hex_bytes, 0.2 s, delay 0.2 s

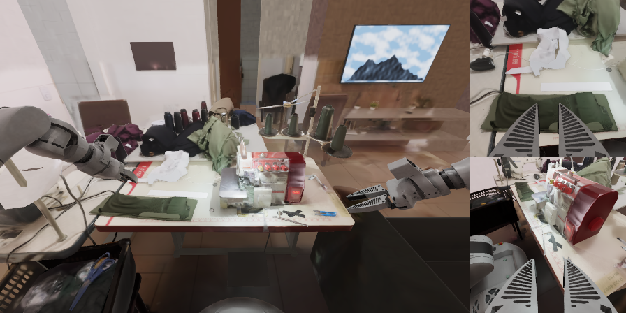R 412 482 492, -67 67 32, 44 0 90, 54. L -420 462 605, 5 82 57, 100 0 -9, 35. Base. Camera 645, 0 51 86, 100 1 0

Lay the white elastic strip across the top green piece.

8008008008008008008CB800800800800800800B3687D7FD800
